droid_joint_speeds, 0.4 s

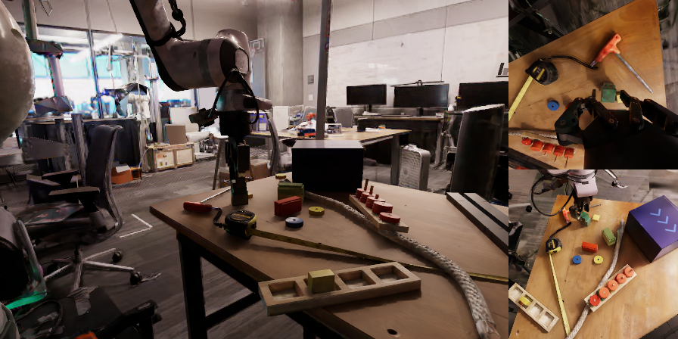R joints 34 22 -4 -112 0 131 53, 523 300 62, -2 -1 -100, 38 92 -2, 54. Camera 64 -311 258, 63 75 -22, 76 -65 -3

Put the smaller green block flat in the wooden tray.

[0.00, 0.00, 0.00, 0.01, -0.01, 0.00, 0.01, 0.50]
